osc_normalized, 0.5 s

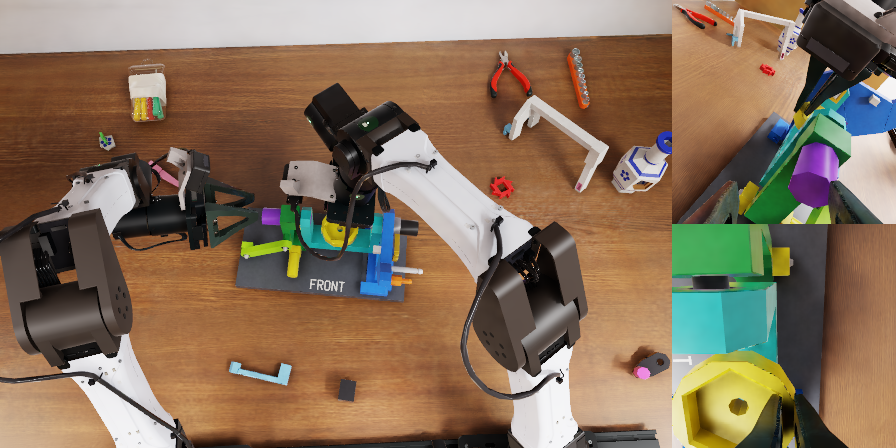R 363 7 112, 3 16 -99, 99 -13 1, 7. L 369 147 127, 12 -98 -14, -85 -18 49, 45. Camera 33 35 906, 36 -2 -93, -4 -100 1

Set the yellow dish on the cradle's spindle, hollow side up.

[-0.003, 0.007, -0.032, 0.000, 0.000, 0.000, 1.00, 0.000, 0.000, 0.000, 0.000, 0.000, 0.000, 0.06]
